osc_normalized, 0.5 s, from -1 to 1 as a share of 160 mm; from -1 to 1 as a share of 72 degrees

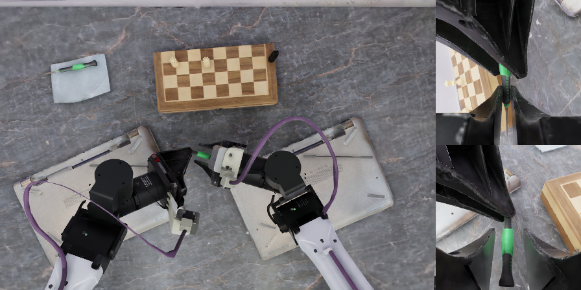R 416 38 100, 25 94 -23, 97 -26 0, 34. L 413 67 105, 30 -81 -51, -69 19 -70, 9. Camera 457 5 739, -3 0 -100, 0 -100 0

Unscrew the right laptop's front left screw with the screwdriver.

[-0.003, 0.002, 0.000, 0.000, 0.003, 0.002, 1.00, 0.000, 0.006, -0.012, 0.002, 0.002, 0.003, 1.00]
